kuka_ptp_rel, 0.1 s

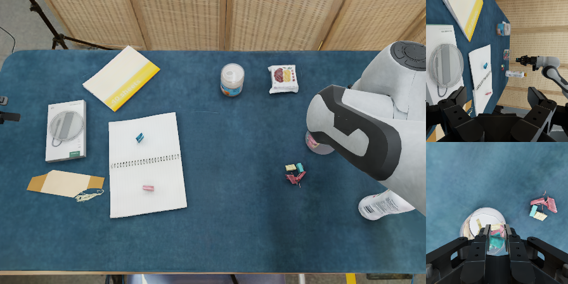R joints 14 14 -19 -127 5 141 93, 549 -305 131, 1 -3 -100, -56 83 -3, 19. L joints 39 65 16 -55 -64 58 2, 551 536 158, 7 -96 -26, 2 -26 97, 85. Camera 234 -14 824, 37 3 -93, 7 -100 -1

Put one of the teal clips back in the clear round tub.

R: PTP_REL {A1 -0.87, A2 1.60, A3 0.71, A4 0.78, A5 0.53, A6 0.69, A7 -1.89}
R: GRIP(0.4)
L: GRIP(84.8)
